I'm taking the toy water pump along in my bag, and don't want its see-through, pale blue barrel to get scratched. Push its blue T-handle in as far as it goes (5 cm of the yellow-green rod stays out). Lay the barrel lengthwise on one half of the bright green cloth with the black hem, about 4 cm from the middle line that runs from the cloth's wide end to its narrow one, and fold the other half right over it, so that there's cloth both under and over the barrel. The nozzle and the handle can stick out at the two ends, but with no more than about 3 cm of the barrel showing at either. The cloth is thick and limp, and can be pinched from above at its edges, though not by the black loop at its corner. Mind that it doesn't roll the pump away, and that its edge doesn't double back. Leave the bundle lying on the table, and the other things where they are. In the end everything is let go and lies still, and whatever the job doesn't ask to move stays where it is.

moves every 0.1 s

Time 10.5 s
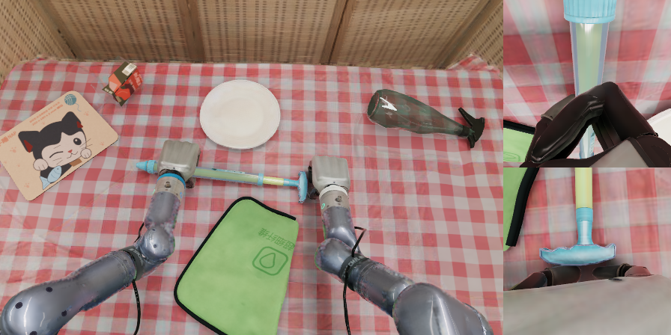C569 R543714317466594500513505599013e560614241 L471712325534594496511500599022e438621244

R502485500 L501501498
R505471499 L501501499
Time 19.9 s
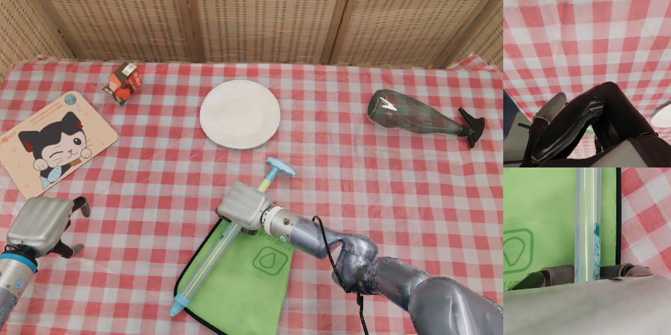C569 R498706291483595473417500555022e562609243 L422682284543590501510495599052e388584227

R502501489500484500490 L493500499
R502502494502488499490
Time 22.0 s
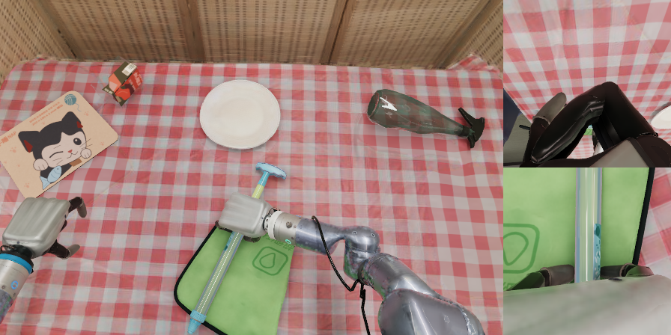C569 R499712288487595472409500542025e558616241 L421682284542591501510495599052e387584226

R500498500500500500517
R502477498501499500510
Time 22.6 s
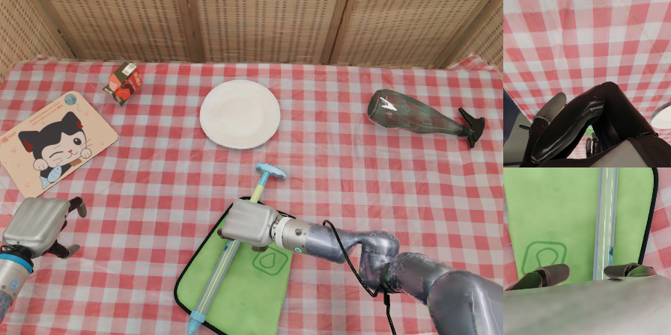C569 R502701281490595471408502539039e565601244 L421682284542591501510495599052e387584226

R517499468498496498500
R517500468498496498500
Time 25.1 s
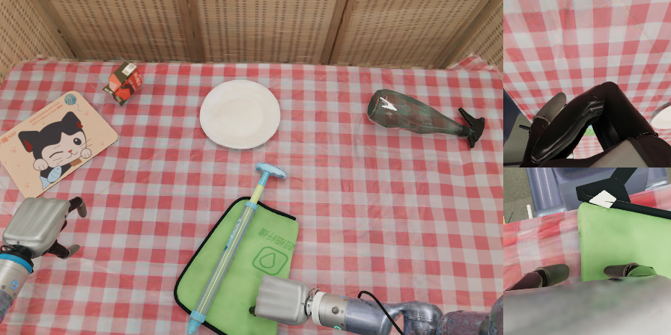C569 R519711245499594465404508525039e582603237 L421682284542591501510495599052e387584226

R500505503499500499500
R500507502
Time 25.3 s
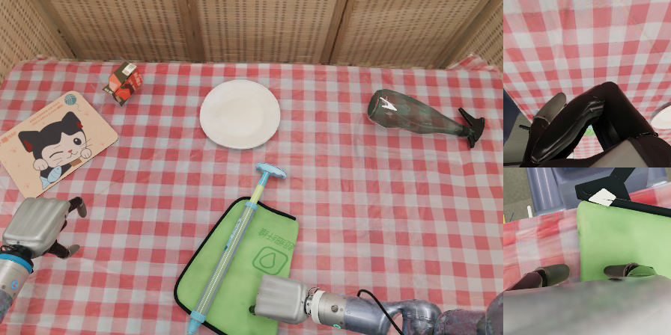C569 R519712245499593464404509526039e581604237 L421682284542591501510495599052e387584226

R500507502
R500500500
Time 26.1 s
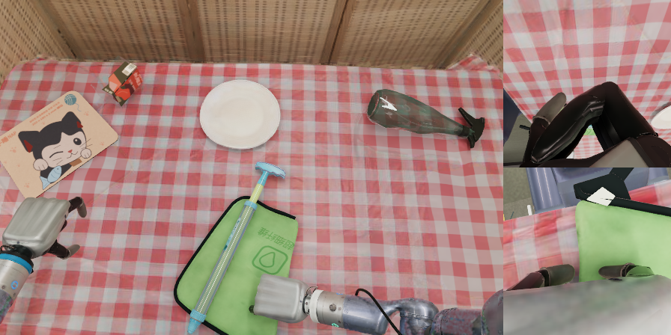C569 R518712245499593464404509525028e581604237 L421682284542591501510495599052e387584226

R500504500500500500487
R500504500500500501484
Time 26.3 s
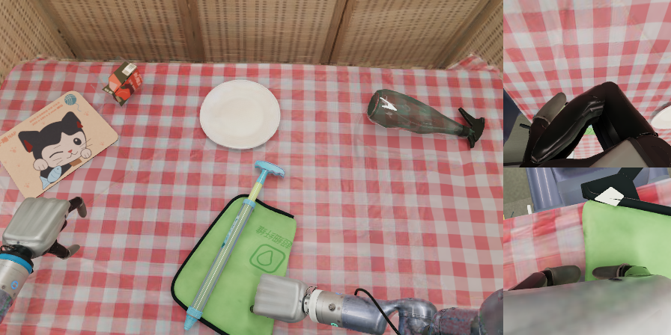C569 R518713245499593464404509525011e580605237 L421682284542591501510495599053e387584226

R500504499500500501489
hold
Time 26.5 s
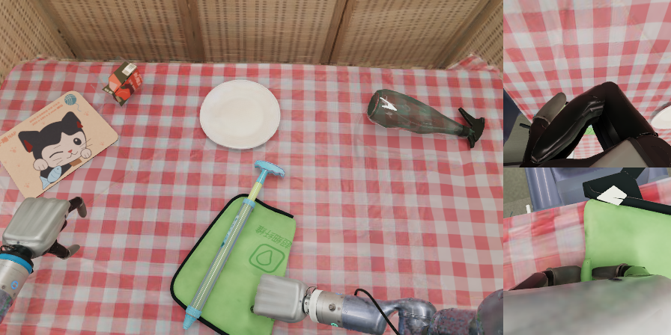C569 R518714245499593464404508525008e580606237 L421682284542591501510495599053e387584226

hold
hold
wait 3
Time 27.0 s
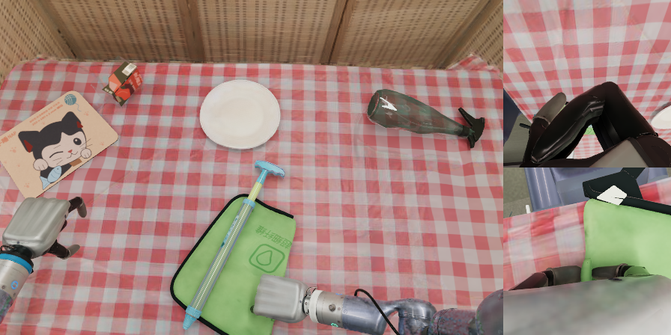C569 R518714245499593464404508525008e580606237 L421682284542591501510495599053e387584226

R500491500498501497496
R499482501496502494496
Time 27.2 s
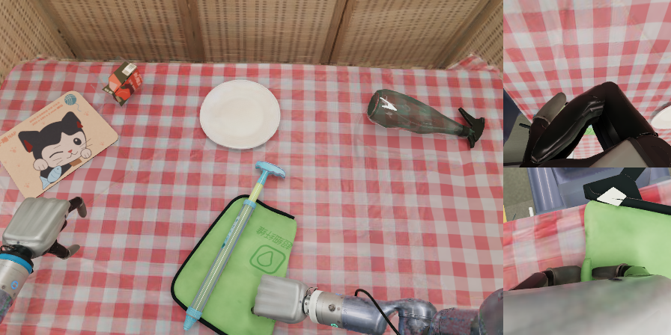C569 R519712245501593462404512526008e580603238 L421682284542591501510495599053e387584226

R495473504495502494496
R492470505495501495496
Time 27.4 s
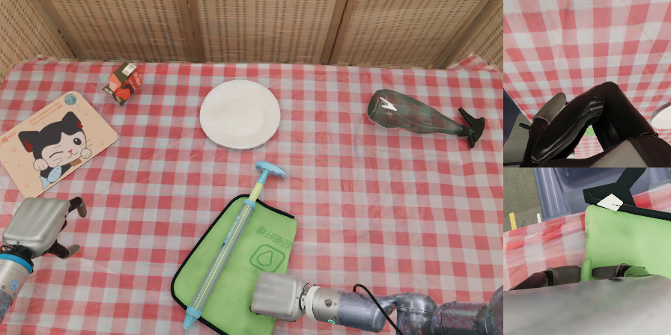C569 R518707245504591458405517527008e578596240 L421682284542591501510495599053e387584226

R489469506495501496496
R486470508495502496496
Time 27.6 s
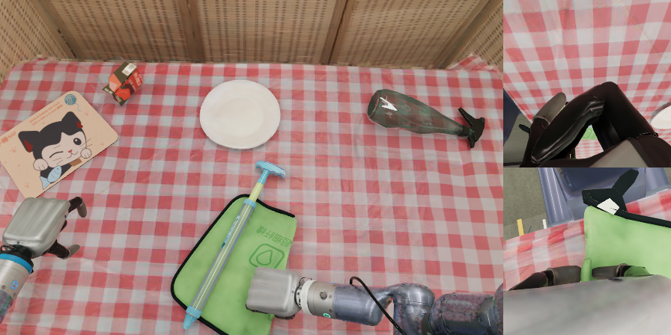C569 R516703246506589455406520527008e576591241 L421682284542591501510495599053e387584226

R483472509495502495496
R481473510495502495496
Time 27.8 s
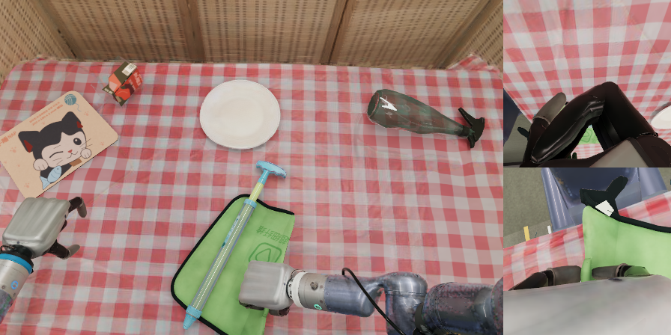C569 R512696248508586449408525529008e570583243 L421682284542591501510495599053e387584226

R478476511496502495496
R478479512496502495496
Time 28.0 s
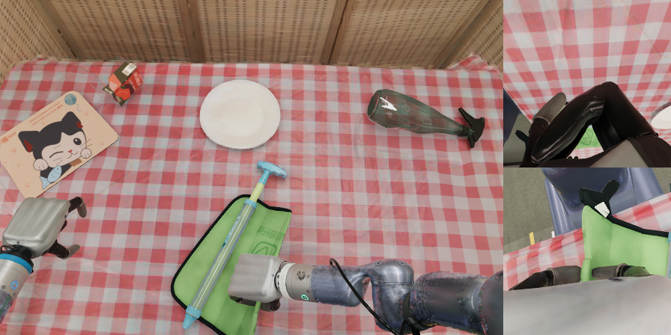C569 R507691250509583445409529530008e563577244 L421682284542591501510495599053e387584226

R475483513497502495496
R474487516498502494496
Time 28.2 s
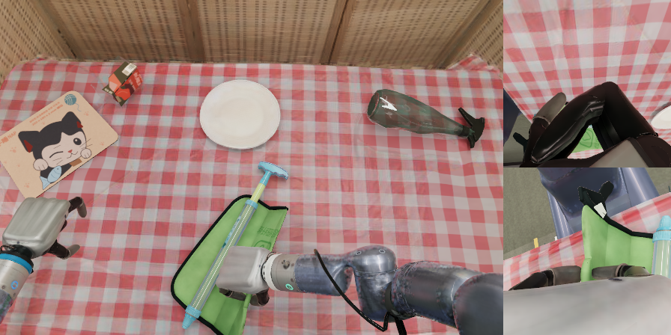C569 R502688252510581442411534531008e556574244 L421682284542591501510495599053e387584226

R472492515498502494496
R472495516499502494496
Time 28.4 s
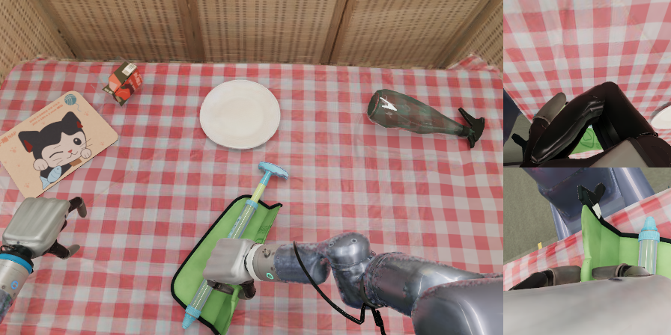C569 R497686255512579439414538533008e547572244 L421682284542591501510495599053e387584226

R472499515499502494496
R471502515499502494496
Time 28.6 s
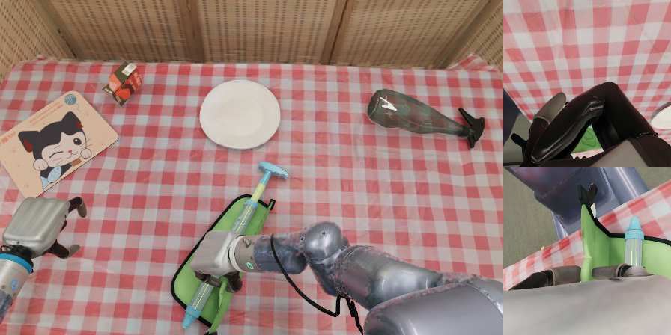C569 R491686258513577437416542535008e537572242 L421682284542591501510495599053e387584226

R473505514500502494496
R474507513500501494496
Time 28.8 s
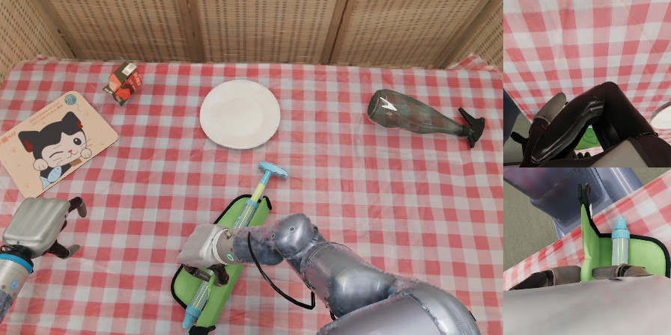C569 R486688261514575436419546537008e529574240 L421682284542591501510495599053e387584226

R476511511500501494496
R479512510501500494496
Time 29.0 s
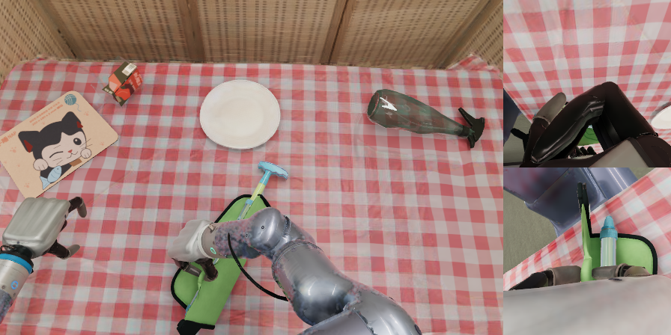C569 R482689263516575435421549537008e523577239 L421682284542591501510495599053e387584226

R487509506501500496496
R490508505501500496496
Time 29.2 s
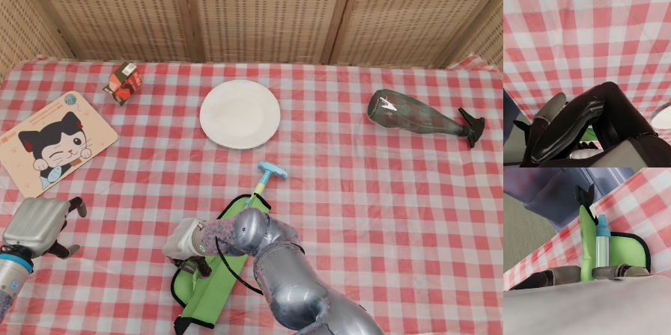C569 R480691264518574435423551538008e518580237 L421682284542591501510495599053e387584226

R490508505500501496496
R490507504500499496496
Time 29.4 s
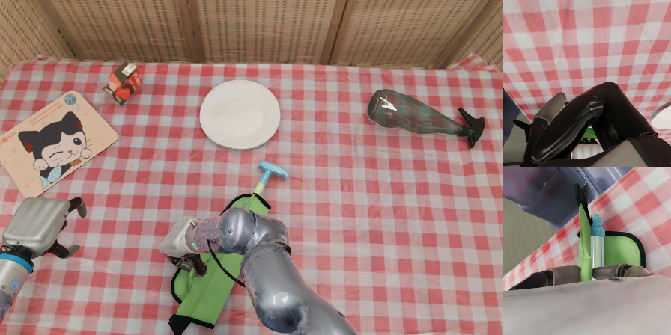C569 R477693265519573434426555539008e515584235 L421682284542591501510495599053e387584226

R493506503
R494505503501499498496
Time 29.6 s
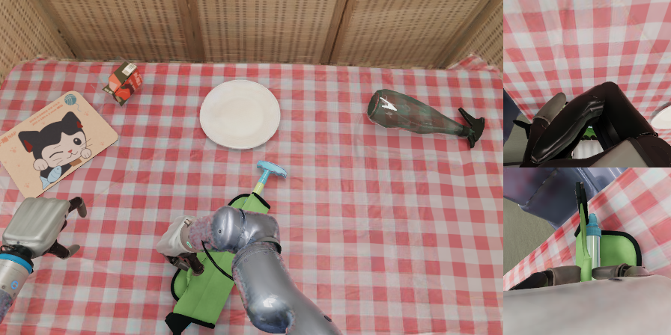C569 R476695266521573434427556539008e513587235 L421682284542591501510495599053e387584226

R495505502
R495505502501500500496
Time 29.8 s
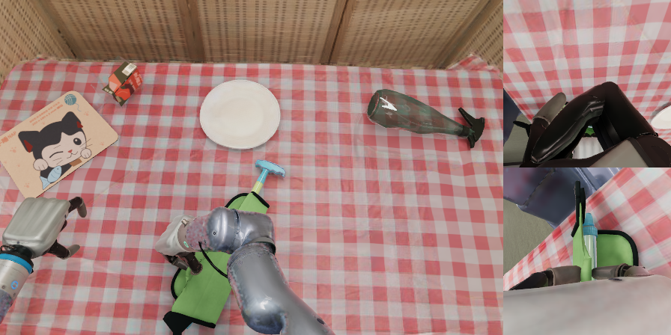C569 R475695266521573435427556539008e512589234 L421682284542591501510495599053e387584226

R495505502501501500496
R496504502
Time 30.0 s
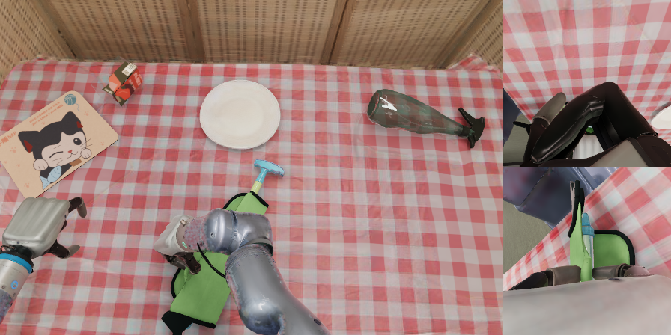C569 R474697267521573435427556540008e512590234 L421682284542591501510495599053e387584226

R497502501
hold
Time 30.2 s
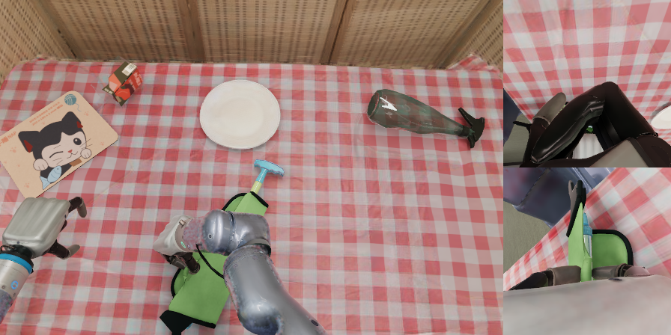C569 R474697267521573435428556540008e512591234 L421682284542591501510495599053e387584226

hold
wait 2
R500499500500500500516
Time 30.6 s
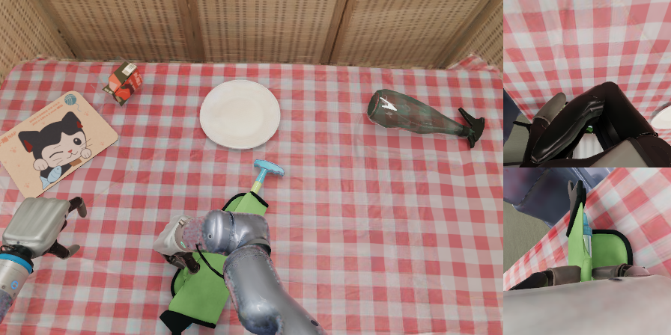C569 R474697267521573435428556540008e512591234 L421682284542591501510495599053e387584226

R500499500500500500516
R500499500500500500512
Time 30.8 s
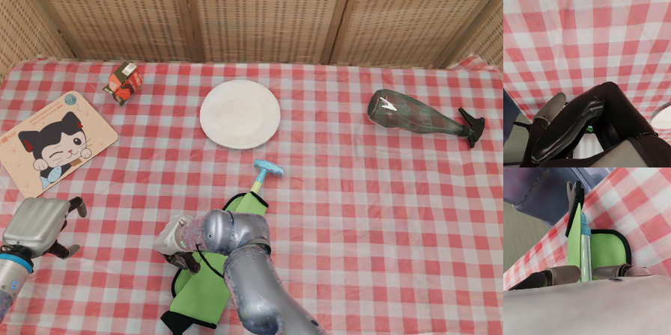C569 R474697267521573435428556540013e512591234 L421682284542591501510495599053e387584226

hold
hold
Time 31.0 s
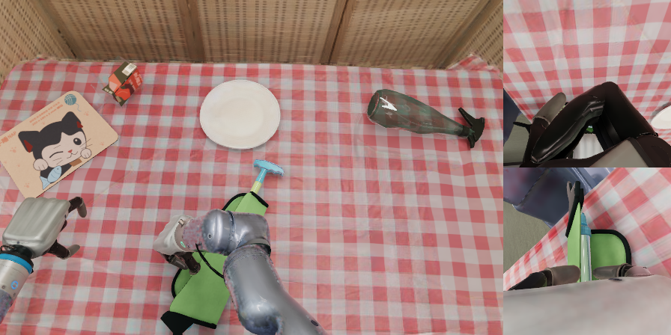C569 R474697267521573435428556540014e512591234 L421682284542591501510495599053e387584226

hold
hold
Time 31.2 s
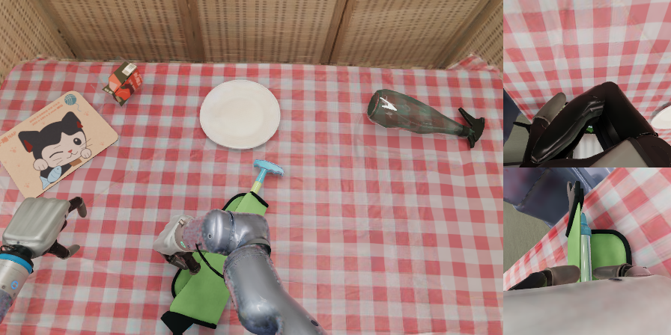C569 R474697267521573435428556540014e512591234 L421682284542591501510495599053e387584226

R498500501500500500519
R496500502500500500519
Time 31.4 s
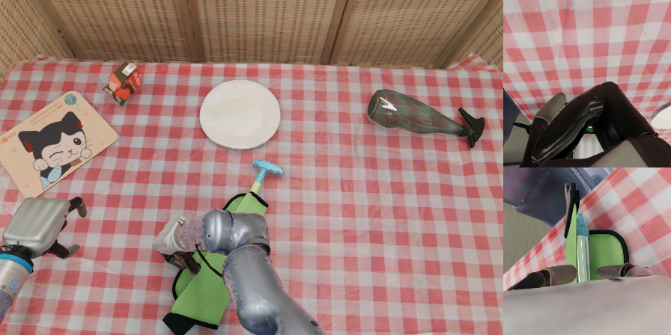C569 R473697267520573435428556540025e511590234 L421682284542591501510495599053e387584226

R493480503503501503521
R492460504505501507514
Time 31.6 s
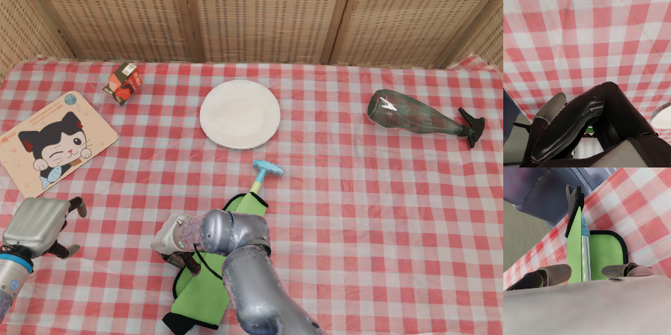C569 R473692268519576437426553541037e512585233 L421682284542591501510495599053e387584226

R493447504506503511512
R501447501506504512507
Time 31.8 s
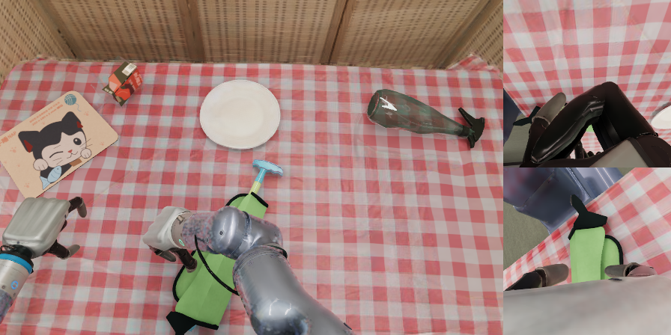C569 R472681269513580442422545544041e517574234 L421682284542591501510495599053e387584226

R516464497506505510507
R528479497505506508506
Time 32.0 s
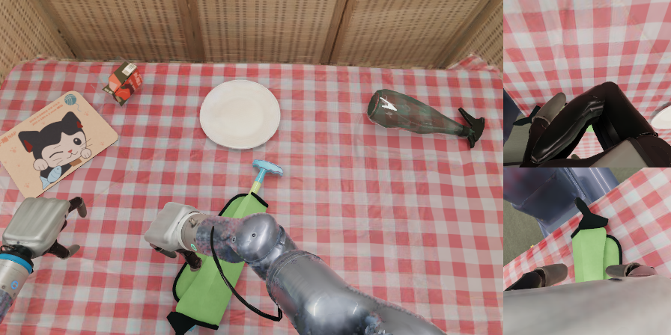C569 R476675269508585447420537547044e528565236 L421682284542591501510495599053e387584226

R531489495502507505500
R528493495501506505500
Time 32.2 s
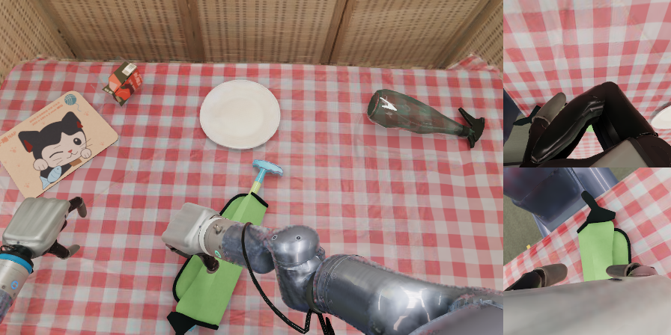C569 R482673268505587450420533550044e540563239 L421682284542591501510495599053e387584226

R517497496500505504500
R522499497500506504500
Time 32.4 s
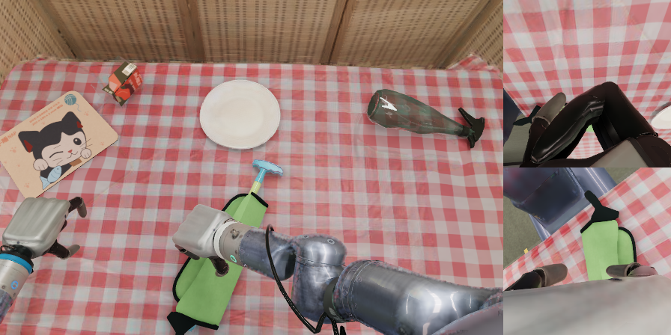C569 R486673267500587450421530553045e544561239 L421682284542591501510495599053e387584226

R528498499504503503500
R536499499504504503505
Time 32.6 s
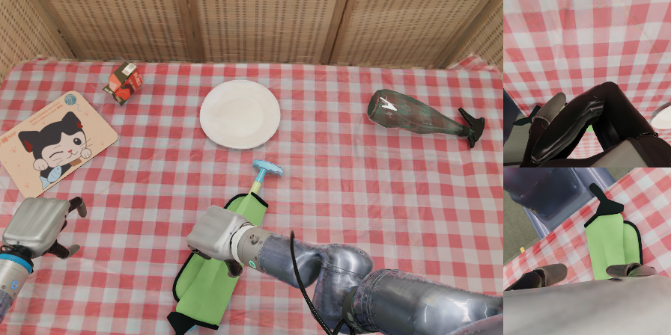C569 R492673267498589454421527555045e545560238 L421682284542591501510495599053e387584226

R536499498504504504505
R536500498504504504500
